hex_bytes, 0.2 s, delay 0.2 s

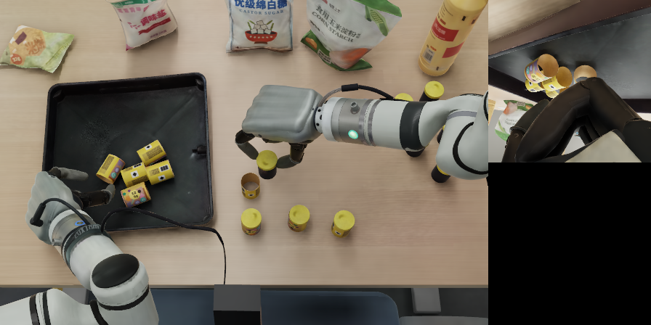R 12 763 331, -20 90 -38, -94 -6 35, 29, tips -19 95 120, -35 120 144, -32 75 86, -48 77 74, -62 75 62. L -254 794 307, 43 65 63, -88 14 46, 44, tips 4 90 125, 20 129 145, 21 76 82, 37 80 72, 54 79 61. Camera 867, -3 92 39, 100 3 0

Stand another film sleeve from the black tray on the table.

82583B81A800800800CB58008008008008008008008008008008008008008008007E383E8517FE7FD7F886D800800800800800800800800800800800800800800800
